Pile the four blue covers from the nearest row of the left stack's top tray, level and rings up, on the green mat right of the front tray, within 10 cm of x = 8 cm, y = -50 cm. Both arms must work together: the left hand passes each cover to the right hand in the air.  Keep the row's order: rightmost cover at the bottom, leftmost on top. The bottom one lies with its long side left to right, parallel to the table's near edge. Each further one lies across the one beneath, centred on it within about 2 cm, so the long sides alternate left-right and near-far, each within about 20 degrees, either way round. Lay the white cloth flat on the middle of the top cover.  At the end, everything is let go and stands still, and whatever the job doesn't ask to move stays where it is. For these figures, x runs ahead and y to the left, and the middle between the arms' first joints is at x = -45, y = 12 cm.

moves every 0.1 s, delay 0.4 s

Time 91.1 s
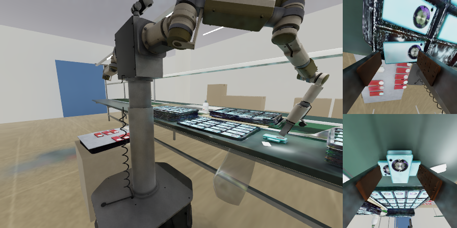C511 R658560427478594527422500437067 L434542633514599492581483443066

L499501500502512501500
L500501499502516501500
L500502499502519501500
L500502500502521501500
L499502500501523502500
L500502500501525502500
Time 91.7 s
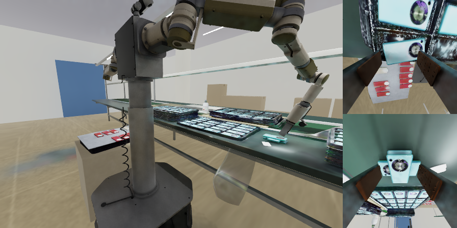C511 R658560427478594527422500437067 L434543632512599491569486429066

L501502500502526501500
L500502500501527501500
L500502500501527502500
L500502500501527502500
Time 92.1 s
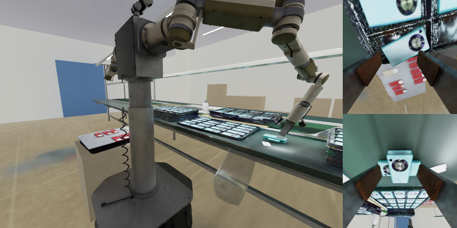C511 R658560427478594527422500437067 L433544632506599490539489409066

L500502500500527501500
L500501500499525501500
L500501500499523502500
L500501500499522502500
